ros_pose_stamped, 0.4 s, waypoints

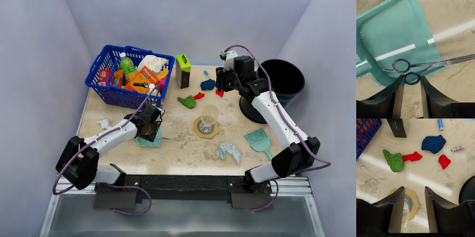R 395 -152 274, 75 31 -59, 38 -93 0, 33. L 217 169 66, 36 -12 -93, -38 -93 -3, 26. Camera -173 47 961, 49 -2 -87, 1 -100 2
right_pose: {position: {x: 0.3950, y: -0.1524, z: 0.2740}, orientation: {x: -0.874, y: -0.172, z: -0.446, w: 0.087}}
right_gripper: {position: 0.0325}
left_pose: {position: {x: 0.2167, y: 0.1689, z: 0.0656}, orientation: {x: 0.963, y: -0.191, z: 0.191, w: 0.025}}
left_gripper: {position: 0.0256}

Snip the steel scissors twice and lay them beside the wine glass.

right_pose: {position: {x: 0.3548, y: -0.0750, z: 0.2974}, orientation: {x: -0.827, y: -0.290, z: -0.407, w: 0.258}}
right_gripper: {position: 0.0320}
left_pose: {position: {x: 0.2280, y: 0.1790, z: 0.1240}, orientation: {x: 0.883, y: -0.364, z: 0.293, w: 0.032}}
left_gripper: {position: 0.0000}
